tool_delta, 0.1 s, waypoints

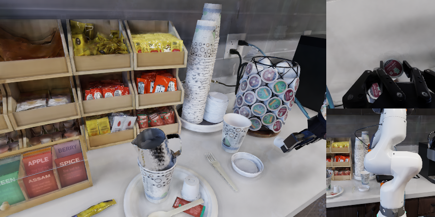R 429 394 491, -14 91 40, -95 -1 -32, 50. Camera 436, 2 48 88, 100 -4 0

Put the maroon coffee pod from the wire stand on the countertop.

R500498516501497499460
